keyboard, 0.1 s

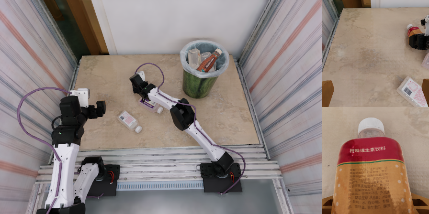R -139 954 695, -23 66 71, 97 8 23, 41. L -321 705 413, -5 57 82, 100 0 5, 92. Camera 969, 0 87 49, 100 0 0

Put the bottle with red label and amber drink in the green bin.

R> d8 r14 s3 l2 x41
